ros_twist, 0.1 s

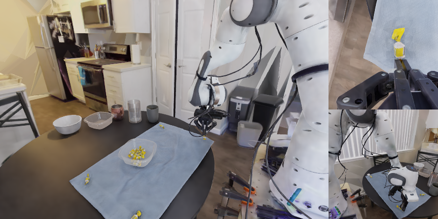R 417 -245 44, -1 1 -100, 94 33 -1, 6. Camera 128 581 568, 52 -75 -40, -82 -57 0

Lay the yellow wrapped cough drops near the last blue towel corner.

twist: {linear: {x: 0.003, y: 0.004, z: -0.012}, angular: {x: 0.00, y: 0.00, z: 0.00}}
gripper: {position: 0.000}
